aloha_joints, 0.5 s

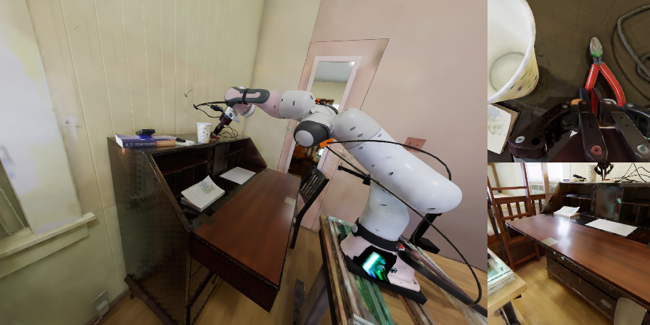R joints 2 55 -38 -46 51 116 130, 864 -179 281, 47 14 -87, 34 -94 4, 10. Camera 348 584 438, 32 -89 -32, -91 -39 16
[0.029, 0.952, -0.662, -0.811, 0.891, 2.022, 2.273, 0.11]

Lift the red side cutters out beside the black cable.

[-0.010, 1.004, -0.640, -0.731, 0.915, 1.998, 2.304, 0.00]
